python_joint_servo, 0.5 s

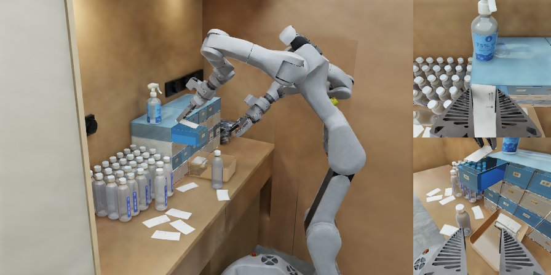R joints -117 -5 44 -151 11 -29 52, 260 -302 262, 67 36 -65, 48 -88 0, 77. L joints -62 2 118 -112 -153 -17 62, 516 -178 371, 64 -19 -75, -29 -96 0, 51. Camera 124 1776 991, 13 -93 -34, -99 -14 0
right.servo_j([-2.041, -0.094, 0.775, -2.629, 0.199, -0.507, 0.913])
right.gripper.move(0.077)
left.servo_j([-1.075, 0.031, 2.059, -1.949, -2.675, -0.294, 1.081])
left.gripper.move(0.051)

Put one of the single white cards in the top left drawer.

right.gripper.move(0.076)
left.servo_j([-1.027, -0.125, 2.177, -1.846, -2.706, -0.397, 0.989])
left.gripper.move(0.047)
